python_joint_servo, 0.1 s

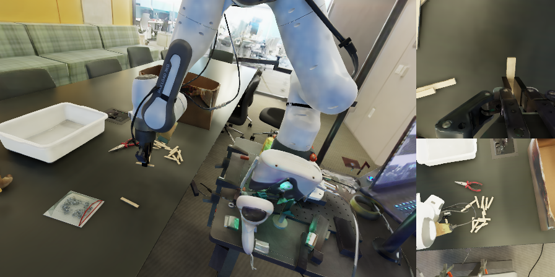R joints 20 37 -4 -130 6 167 -6, 491 132 66, -1 1 -100, -29 96 2, 9. Camera 89 662 599, 25 -82 -51, -91 -38 16
arm.servo_j([0.347, 0.638, -0.074, -2.274, 0.108, 2.913, -0.107])
arm.gripper.move(0.009)

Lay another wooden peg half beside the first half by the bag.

arm.servo_j([0.468, 0.610, -0.113, -2.306, 0.144, 2.917, 0.049])
arm.gripper.move(0.000)
